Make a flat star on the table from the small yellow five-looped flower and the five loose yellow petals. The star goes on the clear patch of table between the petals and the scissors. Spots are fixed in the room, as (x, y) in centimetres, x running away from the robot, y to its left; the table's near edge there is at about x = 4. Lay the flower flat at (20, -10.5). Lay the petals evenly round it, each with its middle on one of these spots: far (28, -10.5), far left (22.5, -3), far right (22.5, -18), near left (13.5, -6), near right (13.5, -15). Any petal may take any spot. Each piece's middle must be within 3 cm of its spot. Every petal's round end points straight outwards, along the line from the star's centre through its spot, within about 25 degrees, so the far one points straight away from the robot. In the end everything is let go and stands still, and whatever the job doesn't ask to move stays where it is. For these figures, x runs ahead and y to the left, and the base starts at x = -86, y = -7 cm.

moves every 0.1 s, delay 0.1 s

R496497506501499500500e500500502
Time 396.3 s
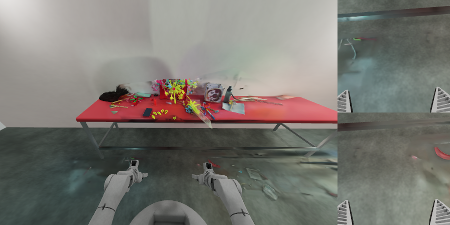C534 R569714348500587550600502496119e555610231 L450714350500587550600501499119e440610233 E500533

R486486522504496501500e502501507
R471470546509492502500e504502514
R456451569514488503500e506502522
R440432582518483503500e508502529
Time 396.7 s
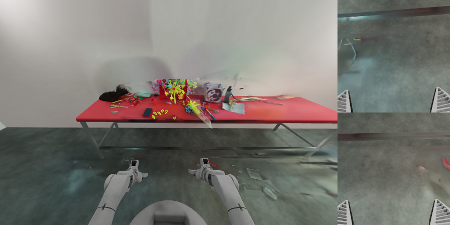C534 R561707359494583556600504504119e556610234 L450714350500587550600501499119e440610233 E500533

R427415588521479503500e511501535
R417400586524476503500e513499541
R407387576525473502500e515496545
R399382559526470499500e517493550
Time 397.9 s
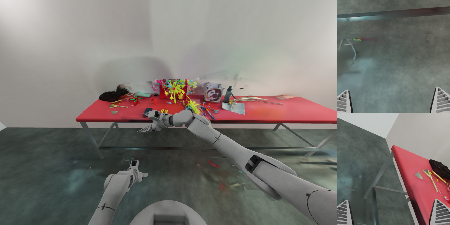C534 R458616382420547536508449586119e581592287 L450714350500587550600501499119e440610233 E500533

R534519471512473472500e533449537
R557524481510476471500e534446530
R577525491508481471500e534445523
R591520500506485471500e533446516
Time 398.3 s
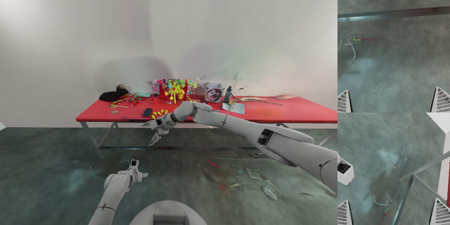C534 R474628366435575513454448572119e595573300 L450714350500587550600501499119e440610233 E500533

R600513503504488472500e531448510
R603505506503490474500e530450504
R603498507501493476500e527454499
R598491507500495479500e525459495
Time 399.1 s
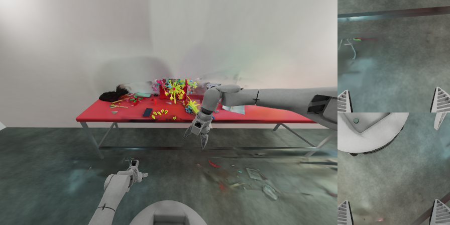C534 R550634360493600500419494559119e615541299 L450714350500587550600501499119e440610233 E500533

R537488498500500493500e509486493
R522493500500500496500e505492496
R510496501e502496499
R504499501
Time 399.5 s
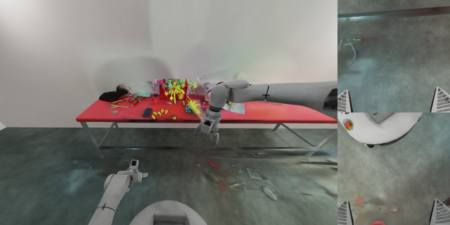C534 R563630359501600499419502559119e618536297 L450714350500587550600501499119e440610233 E500533

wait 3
B505498503
B509497506
B514495509
B518494511
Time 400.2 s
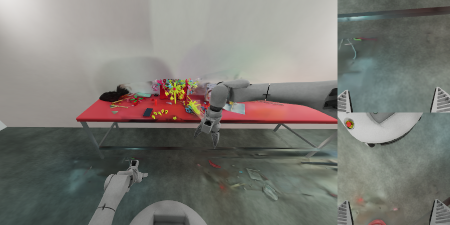C534 R563630359502600499419502558119e618536298 L450714350499587550600501499119e440610233 E500533

B520492511
B520492511
B520491511
B520491512
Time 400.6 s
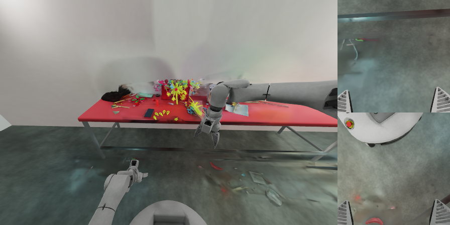C534 R555629360502600499419502558119e611534298 L442713351499587550600501499119e433609233 E500533

B520491512
B520491512
B520492511
B520492511
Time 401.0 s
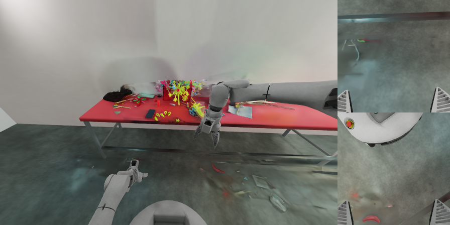C534 R560625362502600499419502558119e616530301 L447709353499587550600501499119e438604236 E500533

B520492511
B520491511
B520491511
B520491512
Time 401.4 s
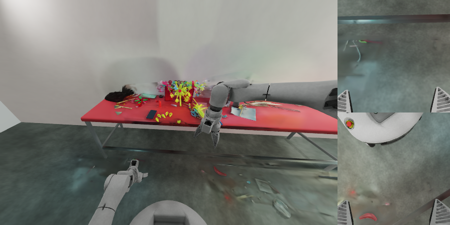C533 R561626359502600499419502559119e616531297 L448710351500587550600501499119e438606233 E500533

B520491512
B520491512
B520491511
B520491511
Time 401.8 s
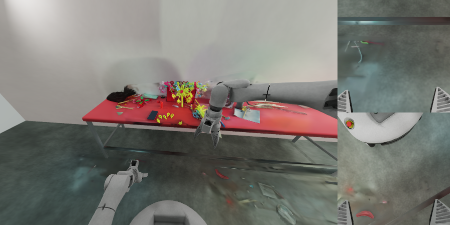C533 R561628359502600499419502559119e616533297 L448712351500587550600501499119e437607234 E500533

B520491511
B520492511
B521492512
B520492512
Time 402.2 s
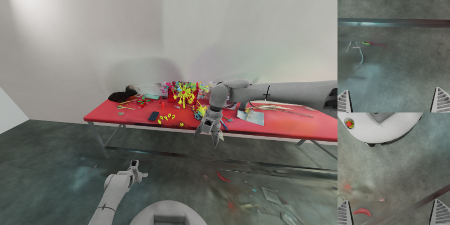C534 R560631360502600499419502558119e615536298 L447715351499587550600501499119e437610234 E500533

B520491512
B520491511
B520491511
B520491511
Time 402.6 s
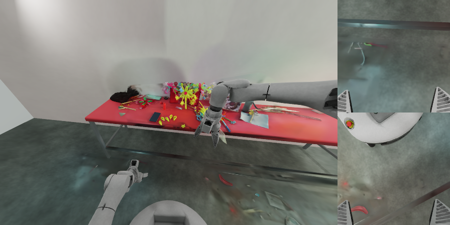C533 R560628361502600499418502558119e615533299 L446712351499587550600501500119e438607233 E500533

B520491512
B520491512
B520491512
B520491511
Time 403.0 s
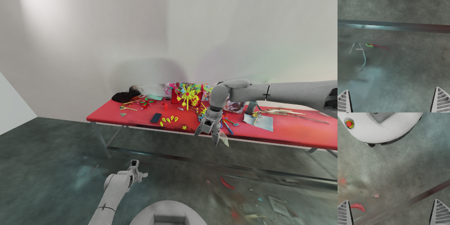C534 R556626361502600499419502559119e610531298 L442710353500587550600501498119e432605235 E500533

B520491511
B520491511
B520491512
B520491512
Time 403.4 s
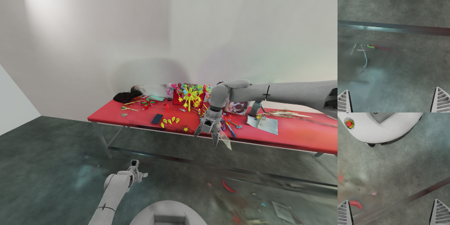C534 R560627358502600499419502559119e615533296 L446711350500587550600501499119e436607232 E500533

B520491512
B520492511
B520492511
B520492511
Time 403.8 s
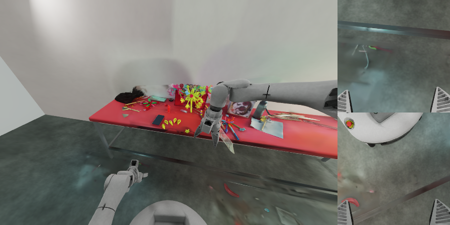C534 R560629358502600499419502559119e615534296 L447713350500587550600501499119e437608232 E500533

B520491512
B520491512
B520491512
B520491511
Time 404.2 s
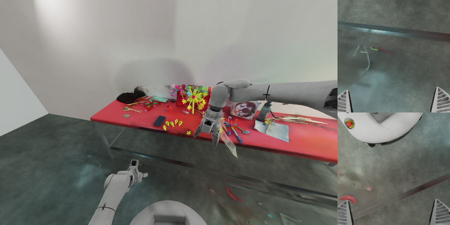C533 R561624361502600499419502558119e617529300 L448708352499587550600501500119e439603235 E500533

B520491511
B520491511
B519491512
B519491512
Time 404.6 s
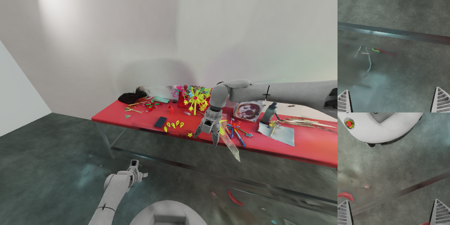C534 R561629360502600499419502558119e617535298 L448713351499587550600501499119e439609233 E500533

B519491512
B520491511
B520491511
B520491511
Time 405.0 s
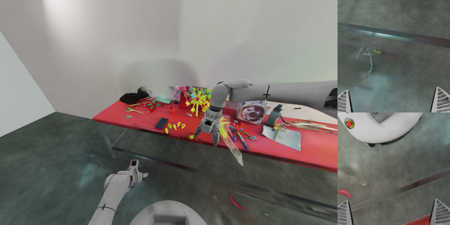C534 R562624356502600499419502559119e617530294 L448708348500587550600501499119e438604231 E500533

B520491512
B520491512
B520491512
B519491511
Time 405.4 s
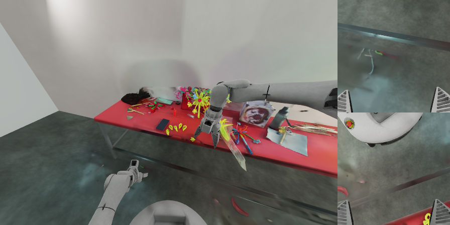C533 R561627365502600499419502559119e616532303 L448711357500587550600501499119e438607239 E500533

B519491511
B519491511
B519491512
B520491512
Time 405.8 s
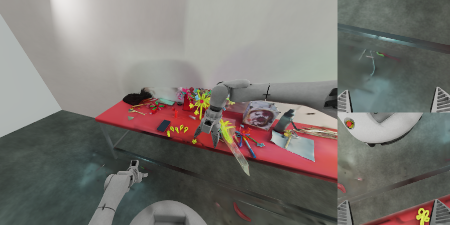C533 R559627359502600499420502560119e614532297 L446711352500587550600501498119e434607235 E500533

B520491512
B520491512
B520491511
B520491511
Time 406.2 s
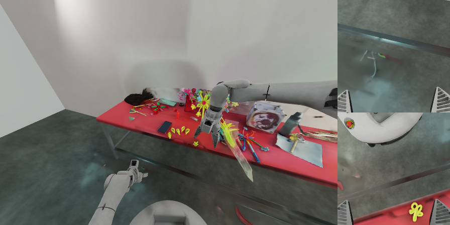C535 R562631359502600499419502559119e617536297 L449715350500587550600501499119e439611233 E500533

B520491511
B519491511
B519492511
B519492512
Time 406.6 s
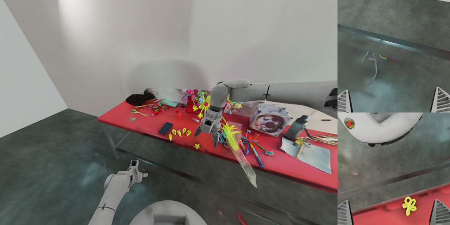C534 R560629358502600499419502558119e615535296 L447713349499587550600501499119e437609232 E500533

B519492512
B520492512
B520492511
B520492511
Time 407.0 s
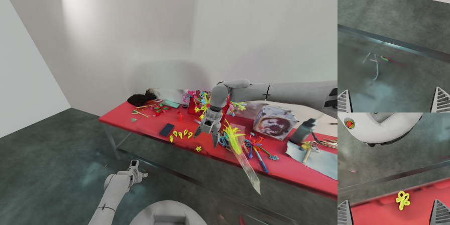C534 R560627361502600499419502558119e615532300 L446711352499587550600501499119e437607235 E500533

B520492511
B520492511
B520493512
B520493512
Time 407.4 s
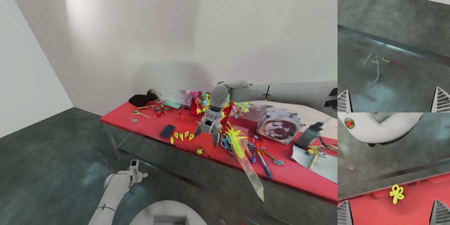C534 R562630355502600499418502558119e618536294 L449714346499587550600501500119e440610228 E500533

B521493512
B521494511
B521494511
B521494511
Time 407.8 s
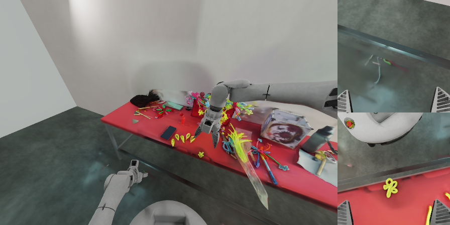C534 R560629360502600499419502559119e615534298 L447713351500587550600501499119e437608234 E500533

B521494512
B521494512
B521494511
B521494511
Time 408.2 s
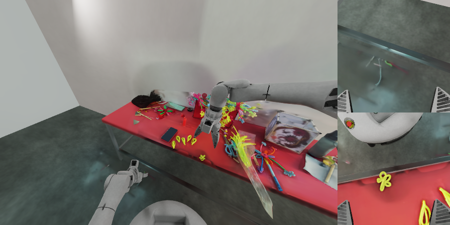C533 R559630359502600499419502559119e614535297 L445714351500587550600501499119e435610233 E500533

B521494511
B521494512
B521494512
B521494512
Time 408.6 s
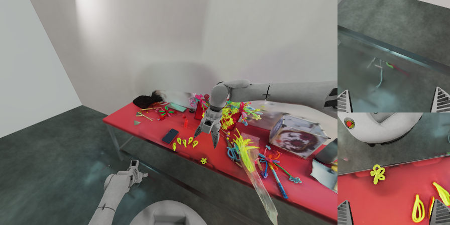C534 R563628360502600499418502557119e619533299 L450712350499587550600501501119e442608232 E500533

B521495511
B521495511
B521495511
B521494512
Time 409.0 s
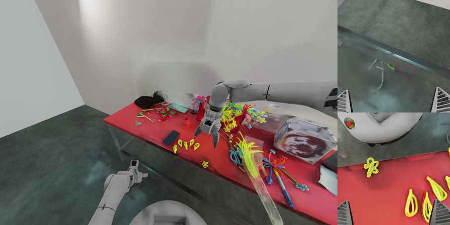C534 R562629357502600499419502558119e617535295 L448713348499587550600501499119e439609231 E500533

B521494512
B521494512
B521494511
B521494511
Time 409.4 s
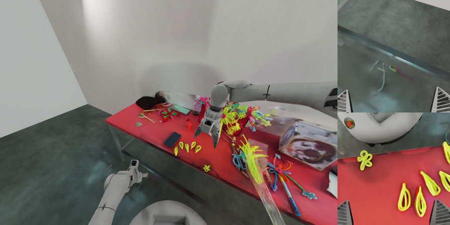C534 R561630360502600499418502558119e617536299 L448714350499587550600501500119e440610233 E500533

B521494511
B521494512
B521494512
B521494512
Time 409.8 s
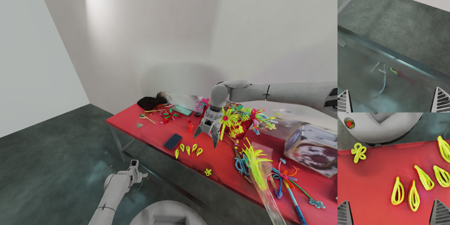C534 R561627359502600499419502558119e616533298 L448712350499587550600501499119e438607233 E500533

B521494511
B516496508
B511497505
B507499502
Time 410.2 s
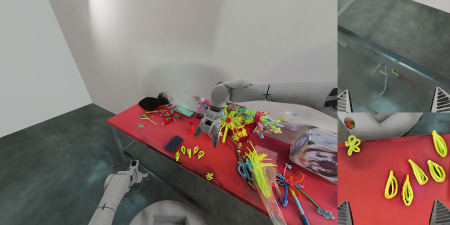C533 R561628364502600499418502558119e617533302 L448712354499587550600501500119e439607236 E500533

hold
hold
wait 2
R500502498e501499499
R502509494501497499500e503497498
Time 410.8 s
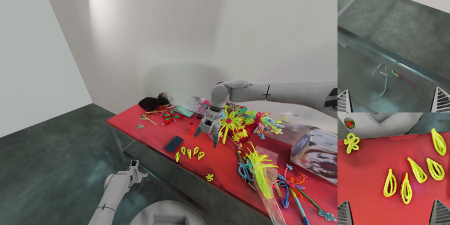C534 R564629360502600499419502559119e619535298 L451713352500587550600501499119e440609235 E500533

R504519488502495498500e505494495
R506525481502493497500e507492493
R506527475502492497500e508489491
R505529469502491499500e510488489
